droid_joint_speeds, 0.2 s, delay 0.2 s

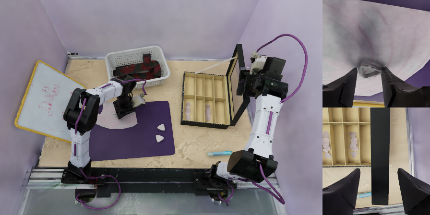R joints -19 80 94 -61 -8 -13, 328 -398 305, 67 -9 -74, -7 -100 6, 59. L joints -24 119 83 -54 -1 41, 332 185 20, -2 1 -100, -91 -41 1, 36. Camera -158 -18 990, 49 -2 -87, 3 -100 4

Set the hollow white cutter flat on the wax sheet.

[0.01, 0.01, 0.01, 0.00, 0.01, 0.01, 0.32, -0.01, -0.01, -0.02, 0.02, 0.00, 0.00, 0.67]
